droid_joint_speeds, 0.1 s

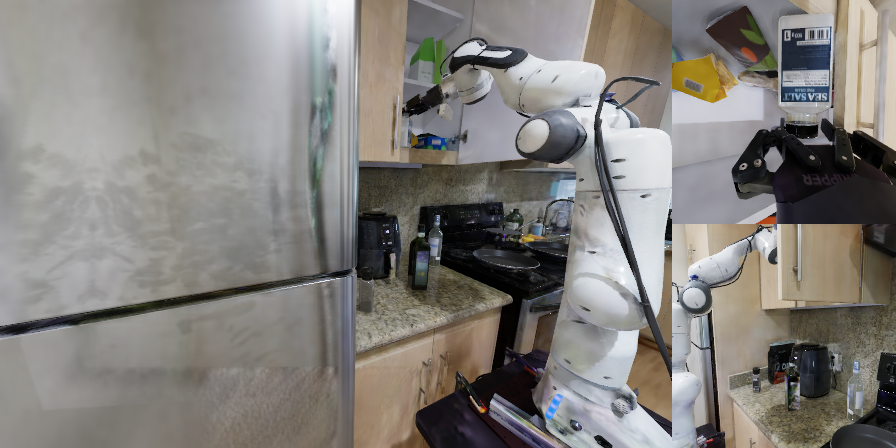R joints 17 4 -33 -63 53 122 -49, 684 -19 806, 84 45 -31, -47 88 0, 66. Camera -155 665 499, 91 -37 -20, -38 -93 -1

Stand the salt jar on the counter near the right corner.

[-0.02, 0.00, 0.01, 0.00, 0.00, 0.00, 0.00, 0.24]
